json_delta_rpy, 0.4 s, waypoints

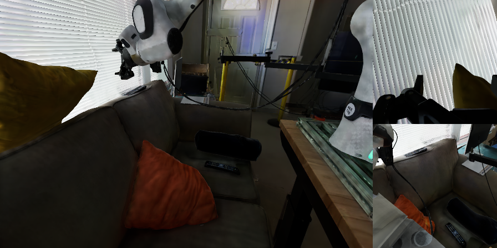R 846 -155 621, 88 -41 -24, -15 24 -96, 88. Camera 385 549 696, 20 -89 -40, -97 -22 2

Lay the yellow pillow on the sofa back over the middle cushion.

{"arm": {"position": {"x": -17.1, "y": -1.5, "z": 10.5}, "rotation": {"roll": 0.4, "pitch": 0.1, "yaw": -0.5}}}
